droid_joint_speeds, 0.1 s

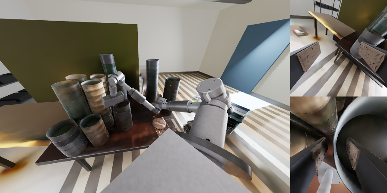R joints 151 -89 -92 -81 23 113 32, 648 -187 282, 35 2 -94, 1 -100 -2, 36. L joints 132 127 -77 -136 1 28 -8, 437 431 262, 93 -2 -38, 10 -95 31, 78. Torso joints 260. Base. Head -40 32. Camera 62 -36 747, 64 -55 -54, -65 -76 1

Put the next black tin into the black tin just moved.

[0.06, 0.00, 0.01, 0.03, 0.00, 0.10, 0.00, 0.53, 0.00, 0.00, 0.00, 0.00, 0.00, 0.00, 0.00, 0.00, 0.000, 0.000, 0.000, 0.00, 0.00, 0.00]
